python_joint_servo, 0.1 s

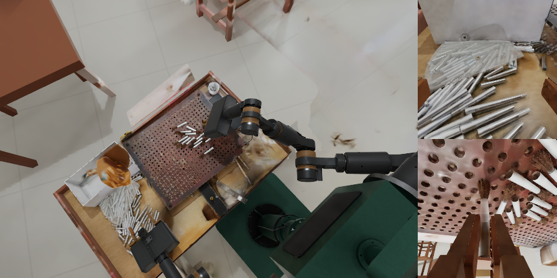R joints 155 -133 78 59 -7 -100 8, 560 10 113, 39 32 -86, -54 84 7, 6. L joints -67 -87 119 -152 33 64 -16, 436 428 76, 93 1 -36, 0 -100 -3, 72. Camera 316 202 1016, 20 -17 -96, -65 -76 0
right.servo_j([2.709, -2.321, 1.354, 1.027, -0.119, -1.751, 0.147])
right.gripper.move(0.006)
left.servo_j([-1.168, -1.526, 2.077, -2.650, 0.576, 1.110, -0.284])
left.gripper.move(0.072)

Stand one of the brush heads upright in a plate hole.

right.servo_j([2.685, -2.297, 1.296, 1.040, -0.086, -1.739, 0.165])
right.gripper.move(0.001)
left.servo_j([-1.176, -1.527, 2.083, -2.653, 0.579, 1.122, -0.282])
